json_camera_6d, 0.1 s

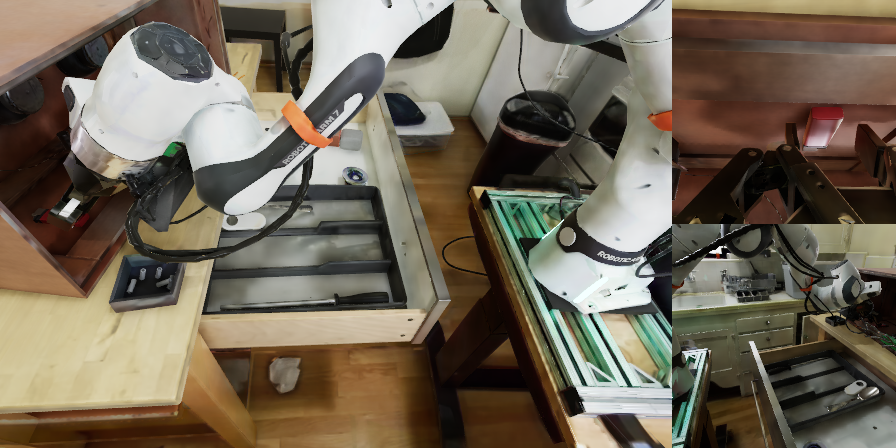R -400 -21 497, -73 41 55, -8 74 -67, 48. Camera 414, 6 -67 -74
{"arm": {"position": [-0.400, -0.021, 0.497], "rotation": [0.682, 0.529, 0.506, -0.082, 0.742, -0.665], "gripper": 0.048}}

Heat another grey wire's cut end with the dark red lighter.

{"arm": {"position": [-0.413, -0.016, 0.503], "rotation": [0.677, 0.530, 0.511, -0.077, 0.741, -0.667], "gripper": 0.049}}
